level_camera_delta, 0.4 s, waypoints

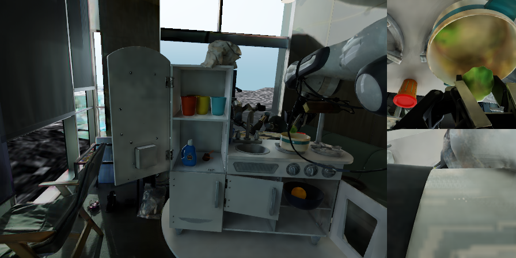R 461 203 936, -6 91 42, -99 -1 -12, 42. Camera 318, 1 23 97, 100 -3 0

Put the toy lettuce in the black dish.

R503485496498504498460
